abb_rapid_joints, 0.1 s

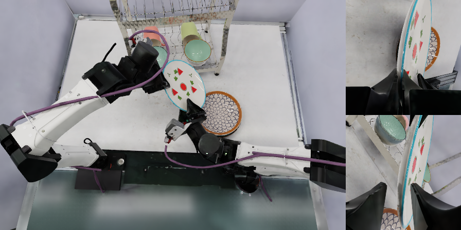R joints 77 68 20 42 44 -46, 197 -35 191, 83 55 -7, 40 -51 76, 37. L joints -44 81 78 -46 -4 -59, 256 34 244, 53 -40 -75, 13 -83 54, 5. Camera -38 -2 827, 30 1 -95, 4 -100 0
T_ROB_R: MoveAbsJ [77.4,68.4,20.3,41.8,43.8,-45.5], vmax, fine, tool0;
T_ROB_R: g_MoveTo 36.6;
T_ROB_L: MoveAbsJ [-44.2,80.7,78.4,-46.4,-4.3,-59.2], vmax, fine, tool0;
T_ROB_L: g_MoveTo 5.4;

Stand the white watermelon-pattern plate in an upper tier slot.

T_ROB_R: MoveAbsJ [75.5,70.9,22.5,44.8,40.8,-46.7], vmax, fine, tool0;
T_ROB_R: g_MoveTo 36.2;
T_ROB_L: g_MoveTo 0.0;
